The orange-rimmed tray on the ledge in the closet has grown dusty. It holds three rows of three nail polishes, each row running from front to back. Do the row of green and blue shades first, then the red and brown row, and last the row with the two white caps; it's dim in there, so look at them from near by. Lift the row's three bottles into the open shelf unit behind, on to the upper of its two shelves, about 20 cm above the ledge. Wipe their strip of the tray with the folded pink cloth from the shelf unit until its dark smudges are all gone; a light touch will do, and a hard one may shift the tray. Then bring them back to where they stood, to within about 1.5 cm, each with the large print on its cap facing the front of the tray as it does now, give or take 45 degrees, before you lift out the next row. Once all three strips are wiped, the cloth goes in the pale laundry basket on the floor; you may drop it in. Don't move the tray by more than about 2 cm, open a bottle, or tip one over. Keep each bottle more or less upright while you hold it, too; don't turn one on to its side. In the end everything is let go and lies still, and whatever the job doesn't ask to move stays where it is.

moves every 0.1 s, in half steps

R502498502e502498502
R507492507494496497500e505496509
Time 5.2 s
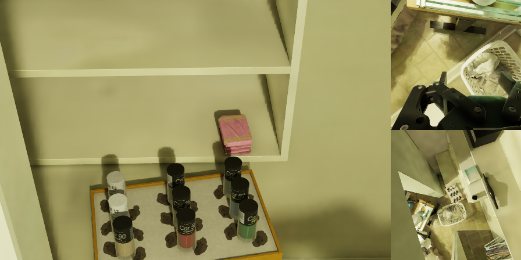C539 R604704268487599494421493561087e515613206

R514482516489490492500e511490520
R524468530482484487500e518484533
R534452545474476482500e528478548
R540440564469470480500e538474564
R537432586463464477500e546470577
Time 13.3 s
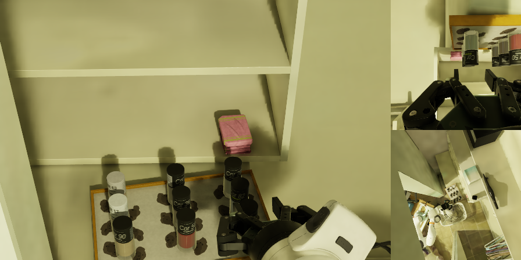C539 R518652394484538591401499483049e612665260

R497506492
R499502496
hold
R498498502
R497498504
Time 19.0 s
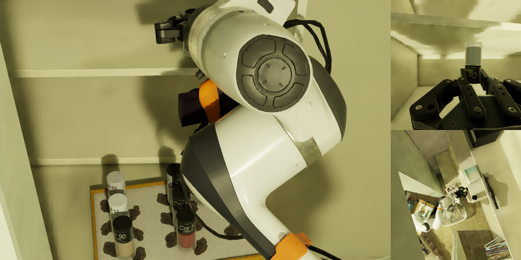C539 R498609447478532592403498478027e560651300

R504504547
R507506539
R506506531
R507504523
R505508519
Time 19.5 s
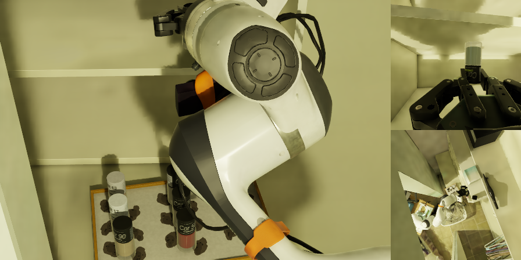C539 R497610453479532592402499479027e551652302

R504512517
R502516516
R500518518
R500518518
R500514514
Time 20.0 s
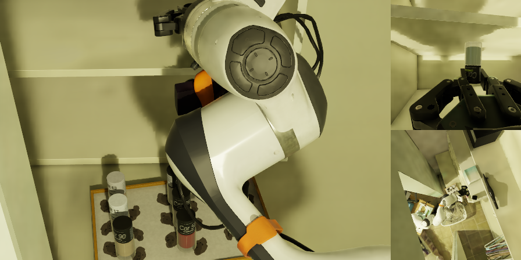C539 R497611456480532593402499479027e548652303

R501512510
R503508506
R503508505
R503508505
R501508504
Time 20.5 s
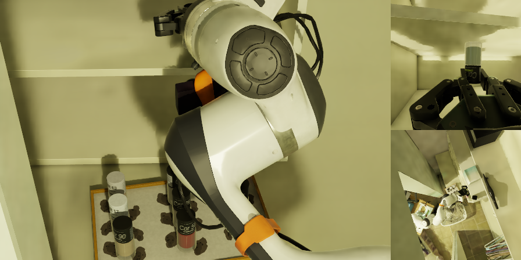C539 R498612456480532592402500479027e547653303

R499508504
R500506502
R498504500
hold
hold
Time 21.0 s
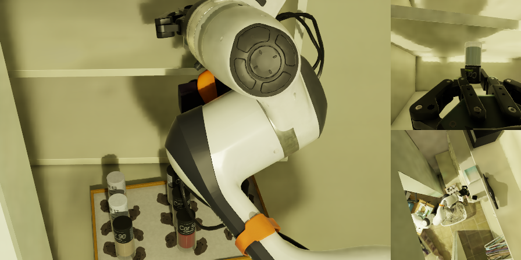C539 R498613457479533592403500477027e547653303

hold
R500508500
R500518500
R500516500
R500512498
R501506496
R503504494
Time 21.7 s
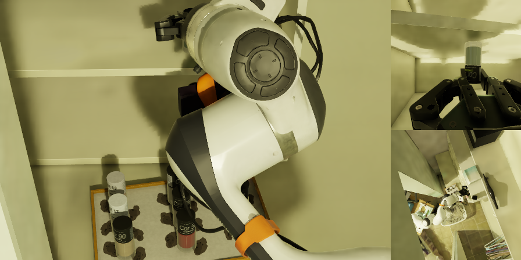C539 R497614457478533592403500477027e547654304

R503504494500502500520
R503504494500502500520
R503504496500502500520
R503504496500502502513
R502504498
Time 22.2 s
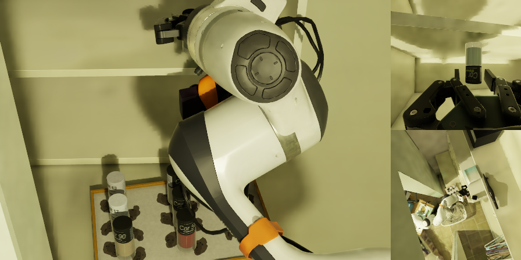C539 R497615456478533592403501477047e549654303

hold
hold
hold
hold
hold
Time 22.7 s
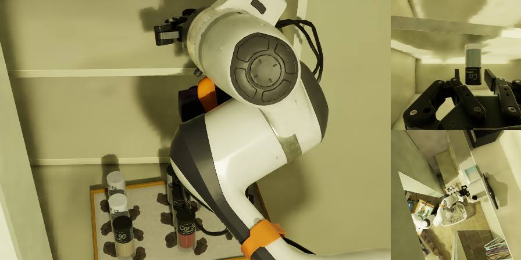C539 R498615456479533592403500477047e550654303

hold
hold
R502498486
R506496473
R514496445
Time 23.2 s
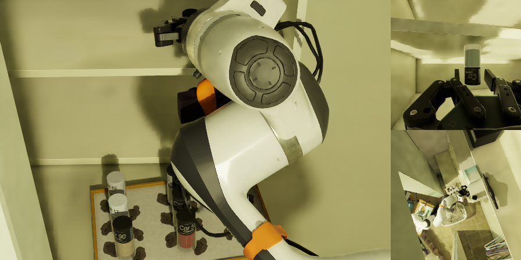C539 R498615455479533592403499478047e553654303

R521492420
R520494426
R522502414
R521510406
R520514400
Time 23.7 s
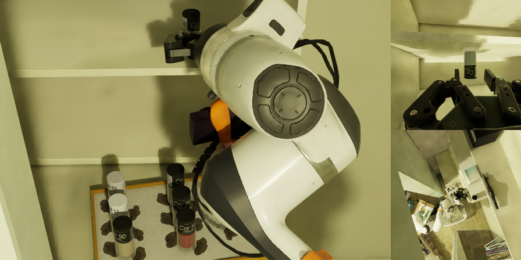C539 R501615443477531592403498476047e570653297

R526524397497504495500
R528534397497506495500
R530540399499506496500
R530548403499506496500
R531552405499504496500
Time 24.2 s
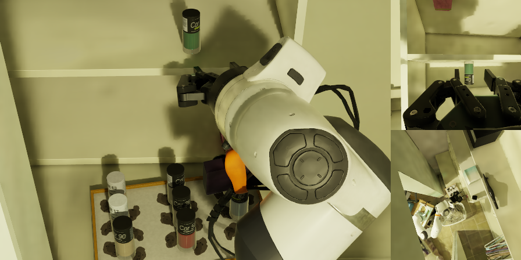C539 R506622428479532592402499478047e587652286

R531552409
R530550411498504498500
R530548411
R528544413
R530548417500504498500
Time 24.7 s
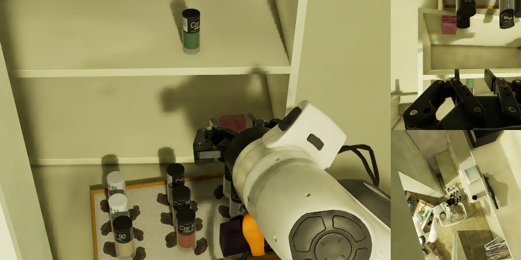C539 R511634414481533592402499480047e599654275

R529550423
R526548431502504498500
R518530446
R511524463
R507520479
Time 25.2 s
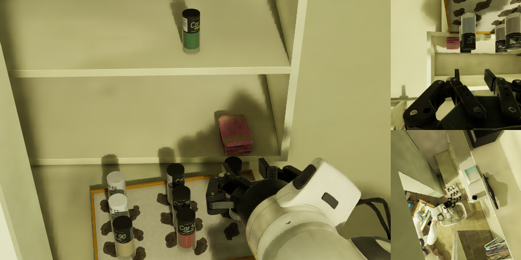C539 R515645405482533592402499481047e606658267

R504520488
R505518493
R505512495
R505502495
R505498497
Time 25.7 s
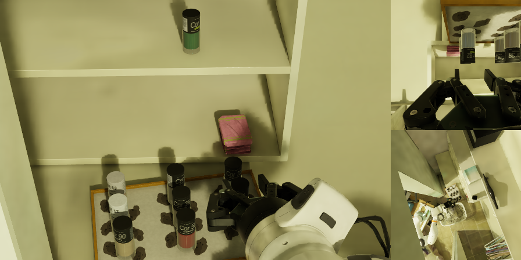C539 R515651404482534592402499481047e608661266

R504496499
R504498501
R502498500
R502494500
R502488500
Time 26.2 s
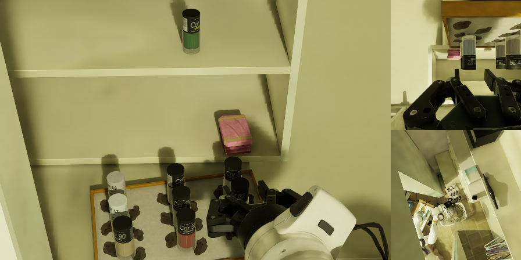C539 R515654405483534592402500482047e608662266

R502482498
R500480498
R500480498
R500480498
R500480498
R500482498
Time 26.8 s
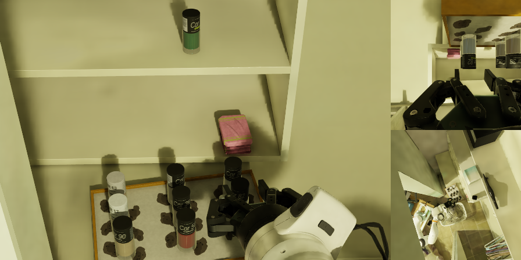C539 R515654405483533593402500482047e608662266

R502486498
R502492500
hold
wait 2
R499510510
R497518520
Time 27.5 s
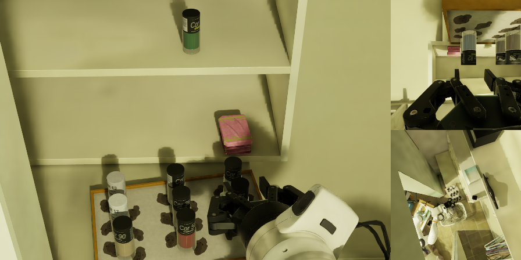C539 R516652404483532593402500482047e608662266

R493530533500502500500
R489540547
R487540549
R486534546
R487520535
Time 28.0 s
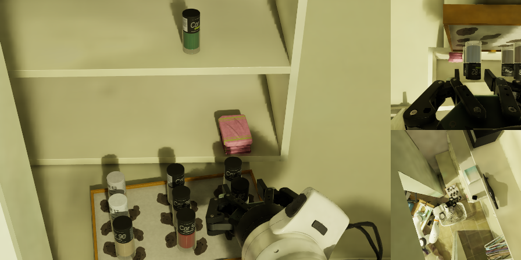C539 R515659410484532593402501483047e607663269

R489510523
R490506515
R492506511
R492506511500500502460
R490506511498500502460
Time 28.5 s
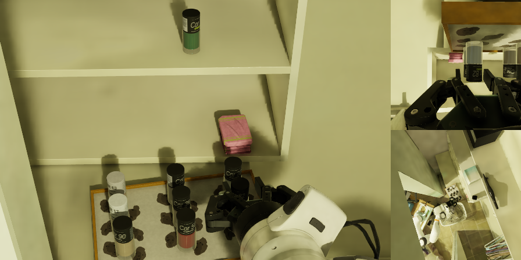C539 R515659411484532593401501483039e606664270

R491506509498500502460
R493504507500500502466
R497504504500500500473
R500504502500500500473
R502504500498500500473
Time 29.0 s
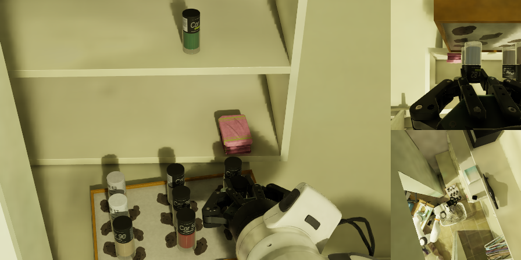C539 R514659413484532593402500483027e605664272

R502504498
R502504498
R502504498
R502504498
R503488496
R503472494
R504434488
R502398482
R498364482
R494348483501500492490
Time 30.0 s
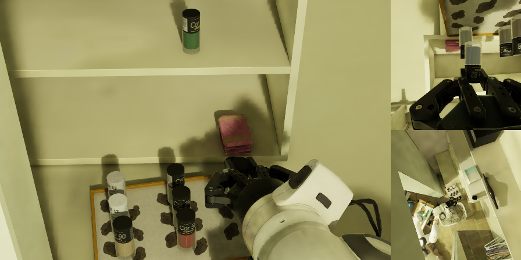C539 R514646411481532593402496481027e604661272

R470350496499500490490
R446356509499498490490
R417374529497496490490
R399388543497494492490
R390398553497494492490
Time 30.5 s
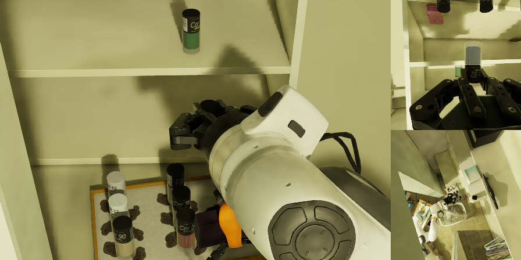C539 R500622413477531592403497477027e593652279

R389402557497494492490
R407418558497496492490
R424430556497498492490
R438440556497498492490
R466460544497500492490
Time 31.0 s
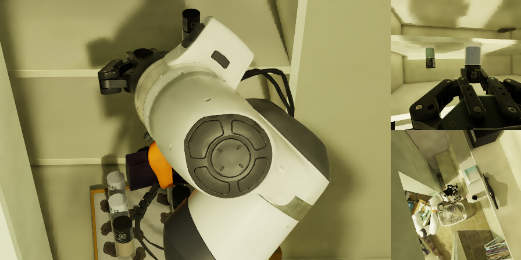C539 R480608421472530591404497471027e574646291

R474474555497500492490
R475484567497502492490
R472490575495500491490
R470500587497500492490
R471506593497500494490
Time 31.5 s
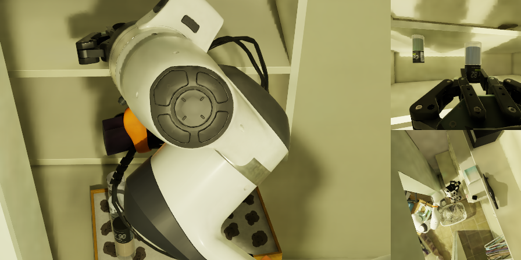C539 R473605432472531591404498471027e559646297

R479510590497500494490
R487516583499500494490
R490524571
R492530559
R493536552497498495490
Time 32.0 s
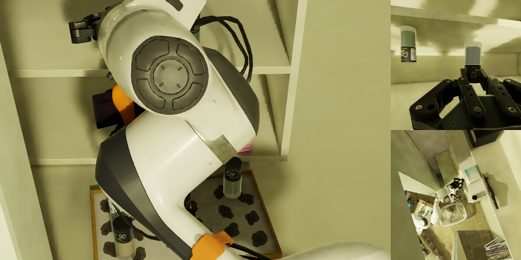C539 R470605443473531591404498473027e544648301

R492538545497496495490
R493536535497496494490
R494540531497496494490
R494542527497496494490
R492544527497496494490
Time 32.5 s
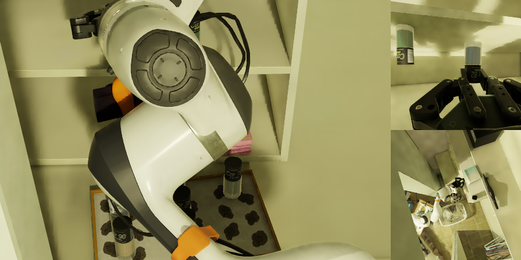C539 R470606447473531591404498473027e538649302

R490548527497496494490
R490548527497496494490
R491546523497496494490
R491542519497496494490
R494538517497498494490
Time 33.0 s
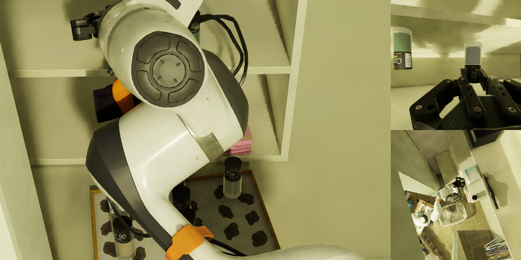C539 R470608449473531591404498472027e535650302

R494536515497498494490
R494536513497498494490
R494536513497496494490
R494532511497498494490
R497524508
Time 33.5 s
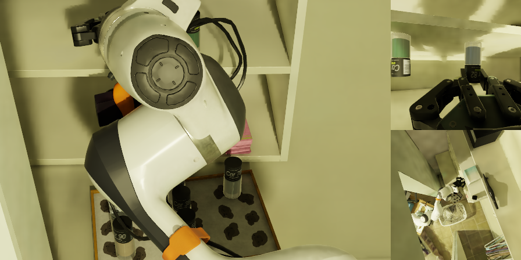C539 R469612450473532591404500472027e534651303

R497512504
hold
R502496498
R502496498
R502496498
R502496498
R500496498
R501496496
R501496496
R500496498
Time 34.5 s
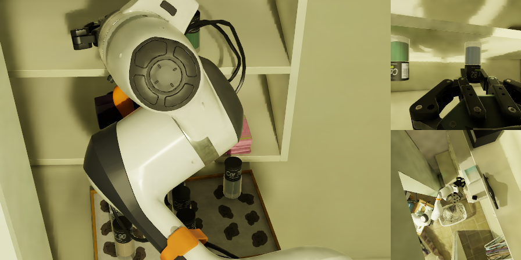C539 R469613451473533591404501471027e533652303

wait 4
R502510500
R500518500
R500518500
R500518498
R500518500
R502516500
